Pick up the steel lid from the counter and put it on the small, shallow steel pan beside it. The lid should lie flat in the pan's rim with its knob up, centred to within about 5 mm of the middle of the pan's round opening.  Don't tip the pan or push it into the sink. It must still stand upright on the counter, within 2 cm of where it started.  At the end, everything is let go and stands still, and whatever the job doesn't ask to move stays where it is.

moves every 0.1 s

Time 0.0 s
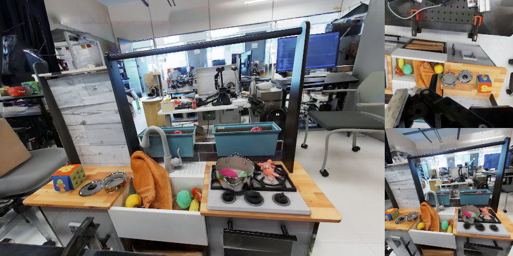C521 R401461298500600506400500501089e396407174

R498511508
R496522517
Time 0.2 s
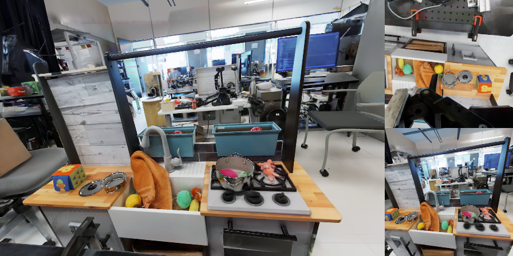C521 R401462298500600506400500501089e396406175

R494533525
R491540530
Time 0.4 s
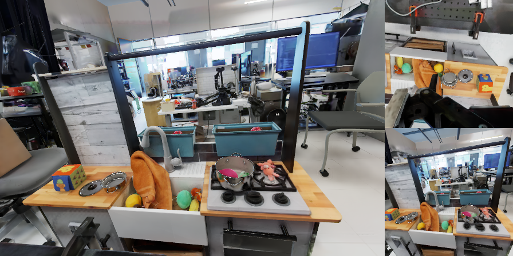C521 R401466302500600506400500500089e396405177

R489542531499500500500
R490530524
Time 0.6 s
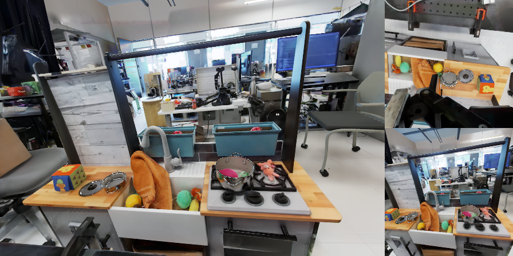C521 R400473306501600506400501499089e396402181

R490529524499501501491
R489529526500501501491
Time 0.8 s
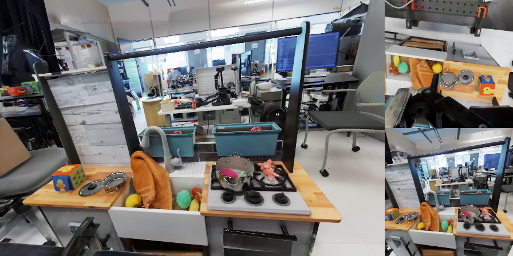C521 R400477309501600505400501499083e396400185

R488534529500501501494
R489528523
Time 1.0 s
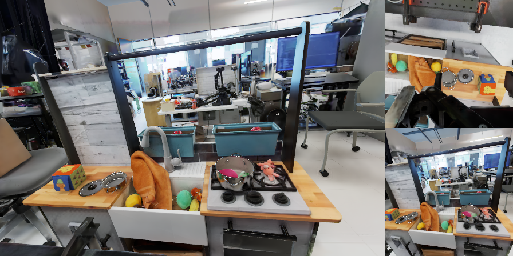C521 R399482313501600505400501499080e397399190

R489530524499501501494
R489531526500501502494
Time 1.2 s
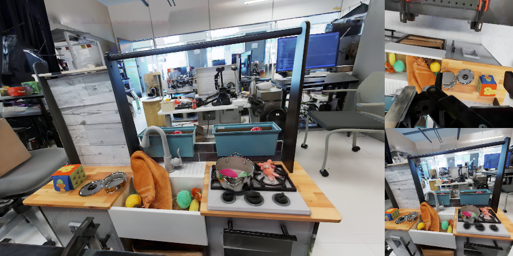C521 R398486316501600504400501498076e397397194

R488535529
R489528523
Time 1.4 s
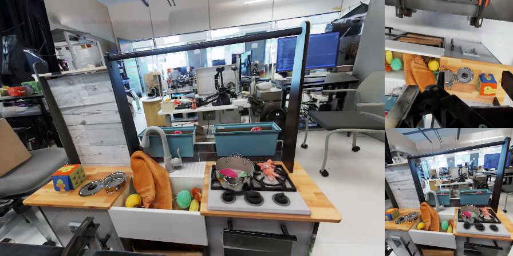C521 R397491320501600505400501498073e397396199

R489530524499502501495
R488531526499502501495
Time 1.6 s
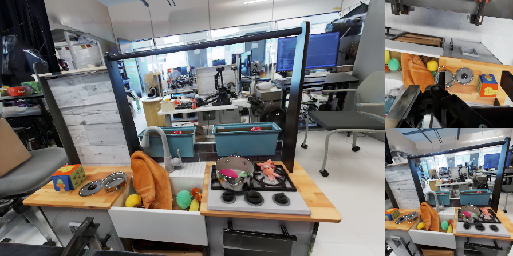C521 R396496322501600504400501498070e397395204

R488534531
R490526526
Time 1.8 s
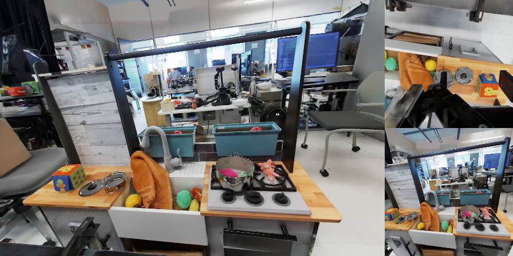C521 R395501325500600504400500498068e398394209

R491527529499501501495
R491528531499501500495
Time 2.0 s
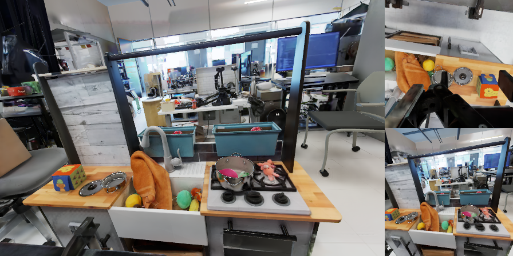C521 R394505328500600503400500498065e398393215

R491532535
R493526529
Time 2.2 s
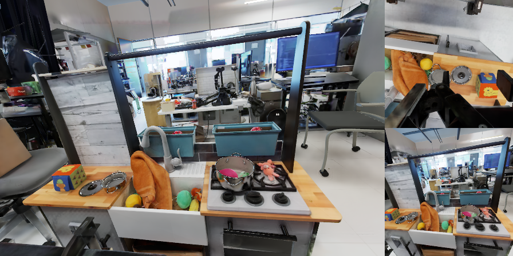C521 R392510332499600503400499498063e398393221

R494528530499501499494
R495530532499501499494
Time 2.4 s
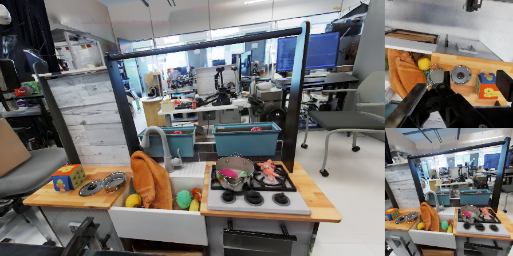C521 R391514335499600502400499497059e399394227

R494533536
R495527530
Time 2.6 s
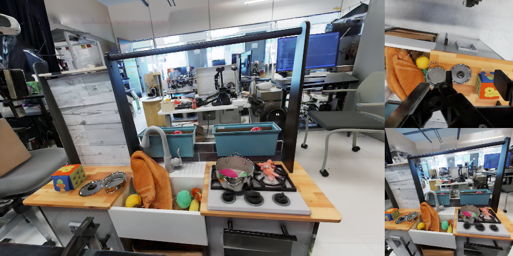C521 R390519339499600502400499497057e399395233

R495529531500501499495
R495531532500500499495
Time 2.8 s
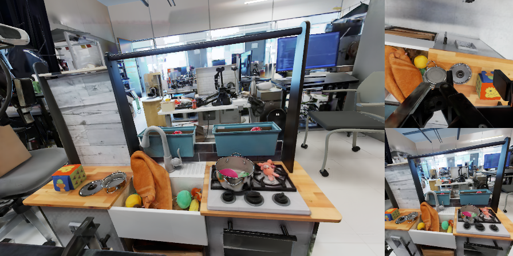C521 R389523342499600502400499497054e400396239

R494534535
R495527529
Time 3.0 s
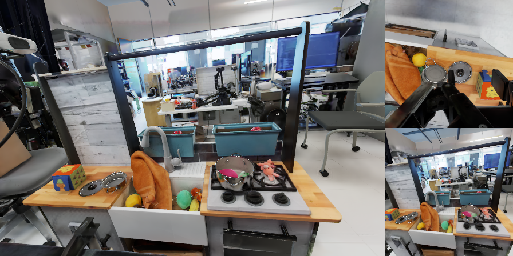C521 R389528345499600502400499497052e400398245

R494530530499501499494
R493532532499501499494
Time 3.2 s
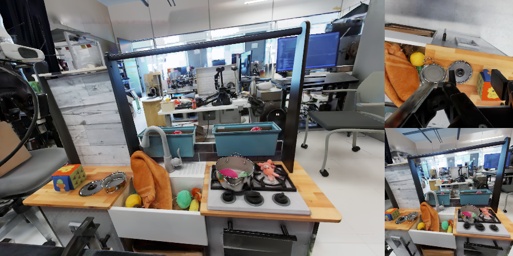C521 R388532348499600501400499497048e401400250

R492536535
R493529530
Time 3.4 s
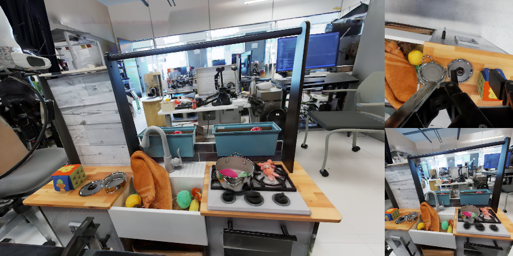C521 R387537352499600500400499496046e401402256

R494532530
R494534531
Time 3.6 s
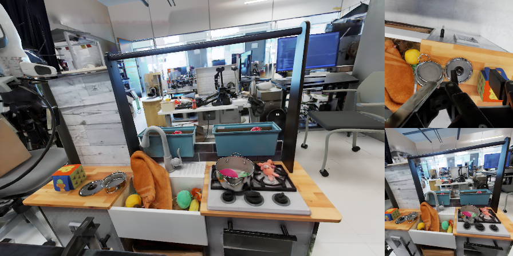C521 R386542355499600500400499496046e401405261

R494537534
R496530528
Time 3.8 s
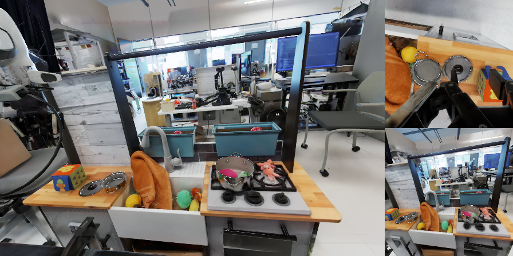C521 R385547358499600500400499496046e401409266

R497533529500500498500
R498535530
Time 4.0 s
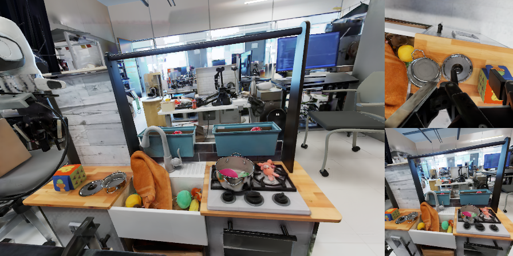C521 R384551361499600499400499496046e401412271

R497540533
R498532527
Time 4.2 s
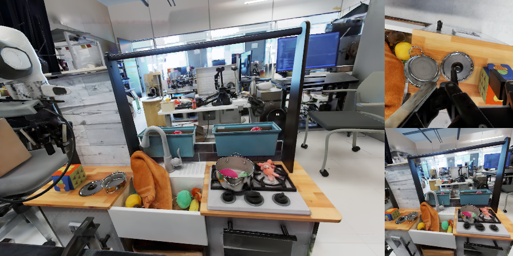C521 R383556364499600499400499495046e401416275

R498535527
R498537528
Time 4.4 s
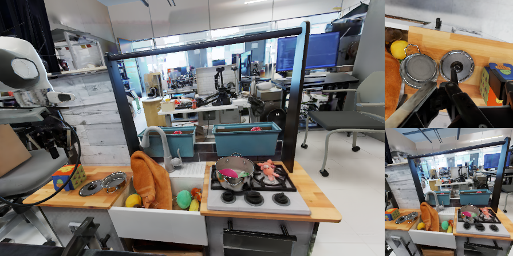C521 R383561366499600499400499495046e401420279

R498541530
R499534526
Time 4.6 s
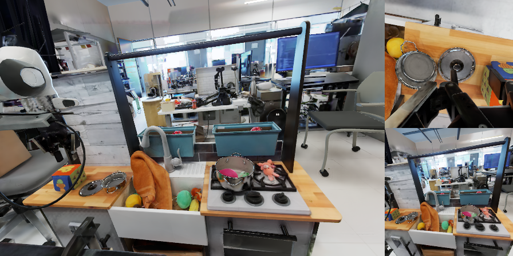C521 R382567369499600499400499495046e400424282

R500537525
R500536523
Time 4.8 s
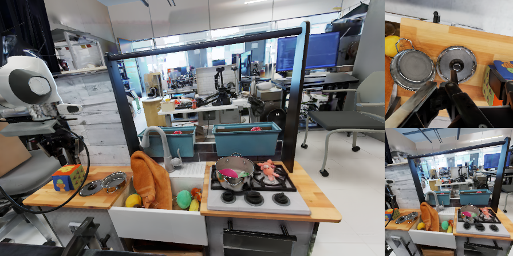C521 R382572371499600499400498495046e400429286

R501535522
R501533521
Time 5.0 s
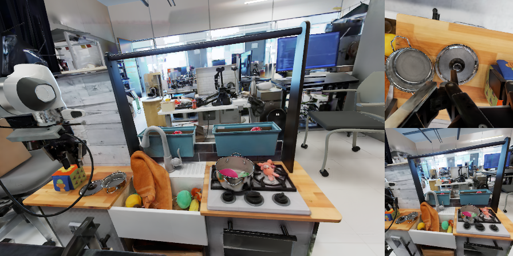C521 R381577373498600499400498496046e400433288

R501525518
R502521516
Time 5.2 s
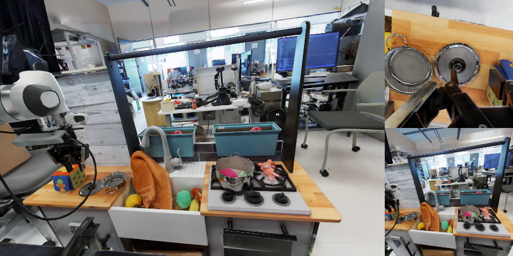C521 R381581374498600499400498496046e399436290

R502517514
R502515512
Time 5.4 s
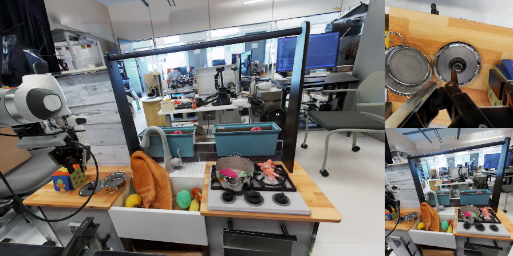C521 R381583375498600499400498496046e399438291

R503513511
R503512510
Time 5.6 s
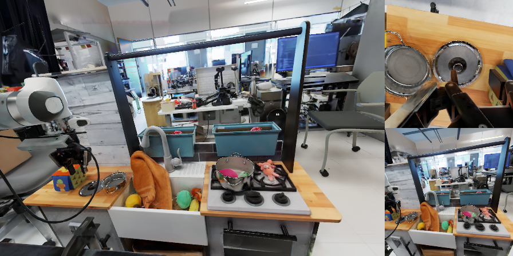C521 R381585376498600499400498496046e399440292

R503512510
R503511510
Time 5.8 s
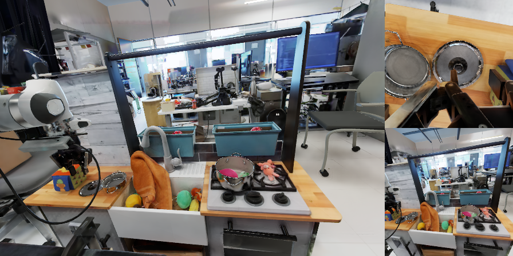C521 R381586376498600499400498496046e399441293

R503511509
R503508508
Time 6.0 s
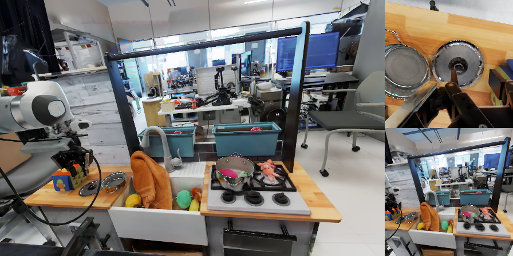C521 R381588377498600499400498496046e399442293

R503505508
R503503507
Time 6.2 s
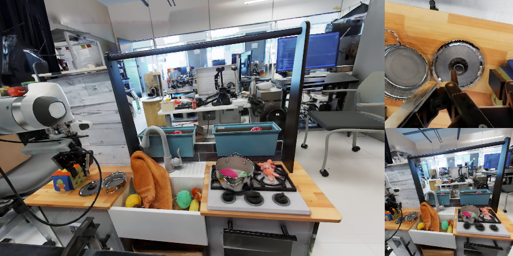C521 R381588377498600499400498496046e399443294

R503502507
R503501506
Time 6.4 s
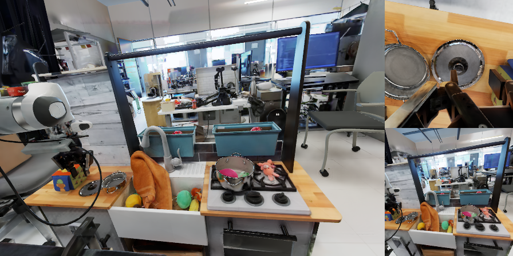C521 R381588377498600499400498496046e399443294

R504501506
R503501505
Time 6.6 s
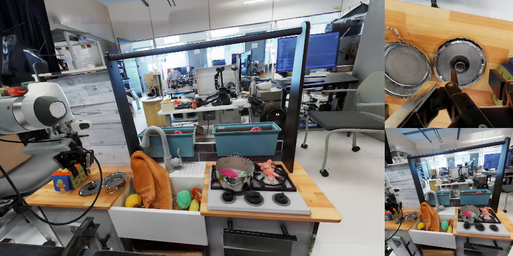C521 R381588378500600499400500496046e398443294

R502502503
R501501502
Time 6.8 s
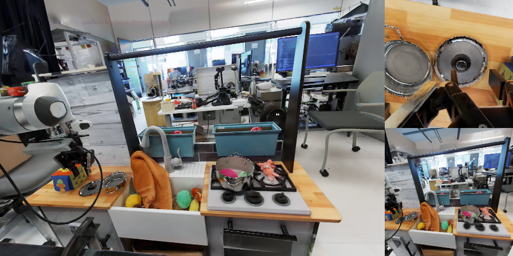C521 R381589378500600500400500496046e398444294

hold
hold
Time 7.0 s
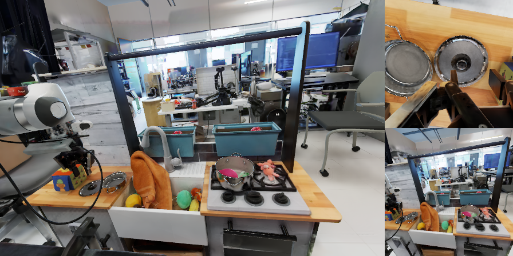C521 R382589378500600500400500496046e398444294

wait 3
R502512502
R503521504
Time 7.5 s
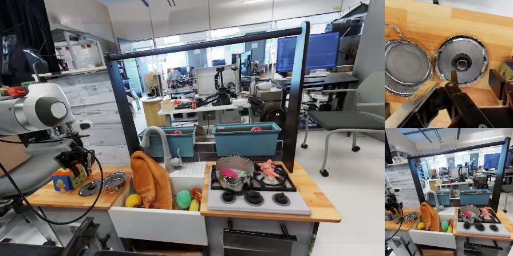C521 R382590379501600500400501497046e398445294

R504523505
R503526505
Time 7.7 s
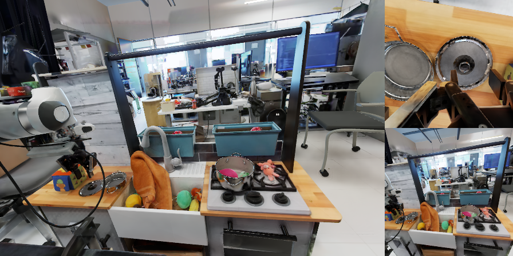C521 R383593379501600500400501497046e398447295

R501524505
R500521505
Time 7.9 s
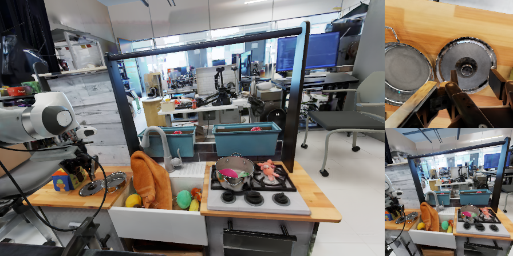C521 R383597379501600500400501497046e398450296

R500518505
R500515504
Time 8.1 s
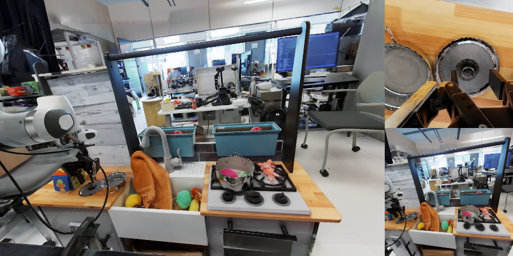C521 R383599379500600500400500497046e398453297

R500512504
R500510503
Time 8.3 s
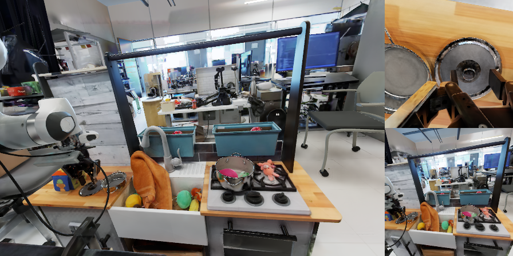C521 R383601379500600500400500497046e398454297

R500510503
R500510502
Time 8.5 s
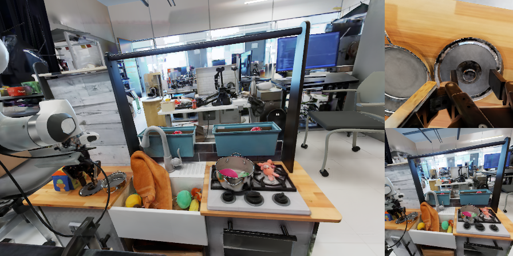C521 R383602380500600500400500497046e398455298

R500509502
R500506502
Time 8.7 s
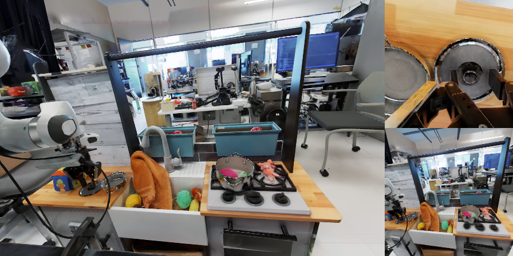C521 R383604380500600500400500497046e398456298

R500503502
R500501502
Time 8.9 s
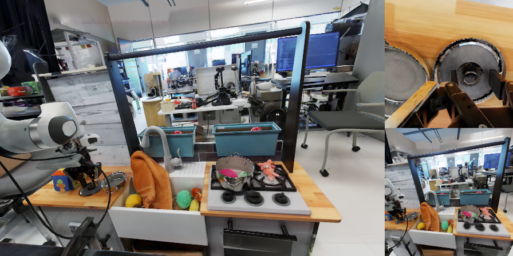C521 R383604380500600500400500497046e398457298

hold
hold
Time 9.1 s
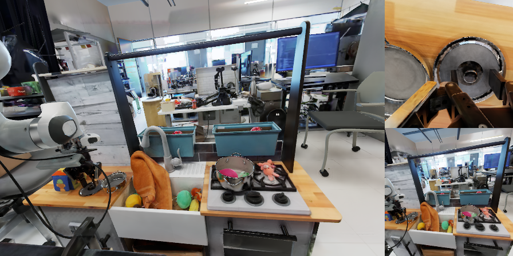C521 R383604380501600500400501497046e398457298

hold
hold
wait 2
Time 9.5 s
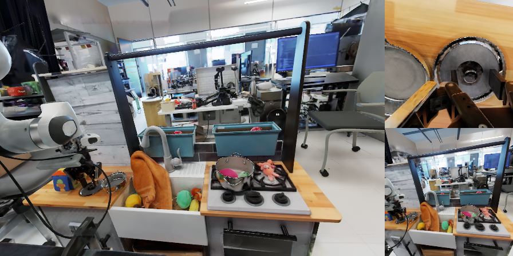C521 R383604380501600500400501497046e398457298

hold
R500500500500500500460
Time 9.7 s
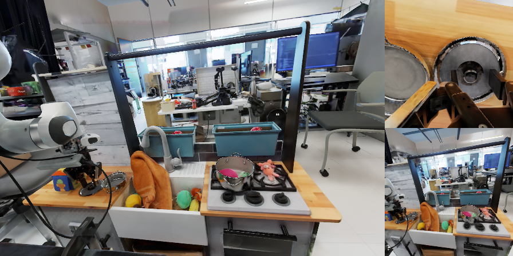C521 R383604380501600500400501496044e398457298

R500500500500500500460
R500500500500500500460
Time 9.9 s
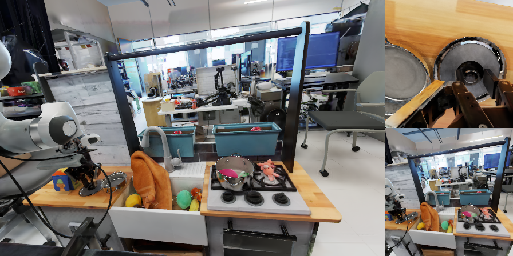C521 R383604380501600500400501496028e398457298

R500500500500500500467
R500500500500500500477
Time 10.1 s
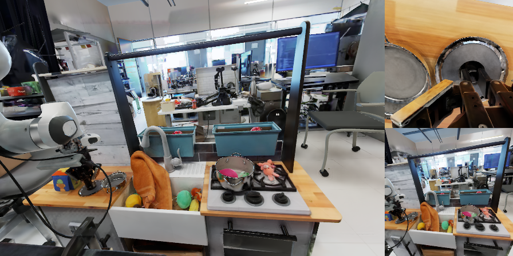C521 R383604380501600500400501496018e398457298

R500500500500500500482
R500500500500500500482
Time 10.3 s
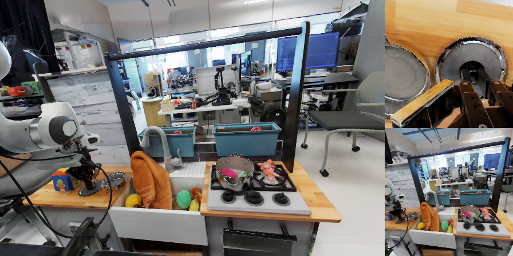C521 R383604380501600500400501496018e397457298

R500500500500500500482
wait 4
R497491497
R493483495
R491468492
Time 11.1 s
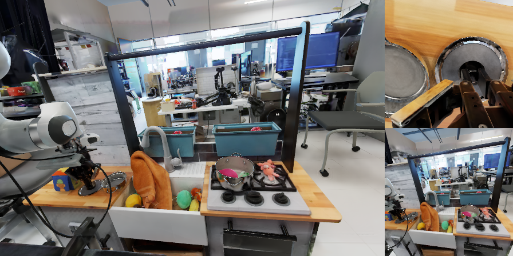C521 R382603381501600501400501496018e397457298

R489454488
R505450489
